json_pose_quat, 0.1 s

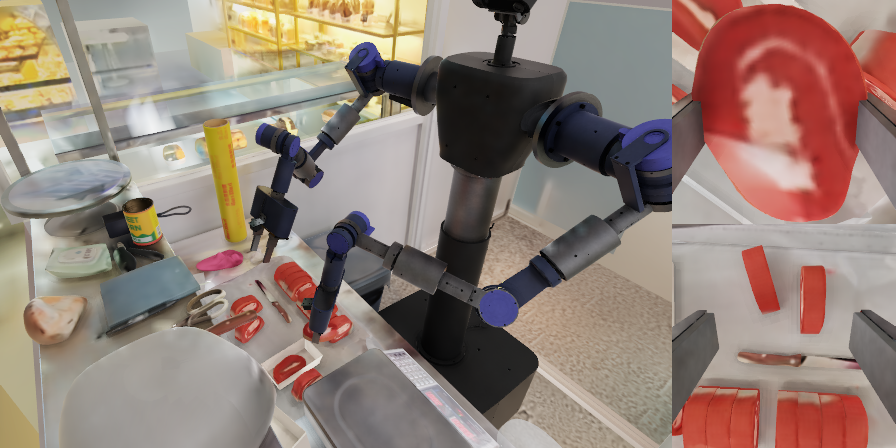R 576 -193 247, 41 4 -91, 9 -100 0, 59. L 527 31 115, 10 -15 -98, -74 -67 3, 61. Camera 897 658 948, -46 -68 -56, -83 56 0
{"right": {"position": [0.576, -0.193, 0.247], "rotation": [0.011, -0.977, -0.044, -0.208], "gripper": 0.059}, "left": {"position": [0.527, 0.031, 0.115], "rotation": [0.048, 0.911, -0.403, 0.076], "gripper": 0.061}}

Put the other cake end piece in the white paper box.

{"right": {"position": [0.575, -0.189, 0.247], "rotation": [0.009, -0.977, -0.043, -0.208]}, "left": {"position": [0.541, 0.022, 0.096], "rotation": [0.033, 0.949, -0.306, 0.074], "gripper": 0.059}}
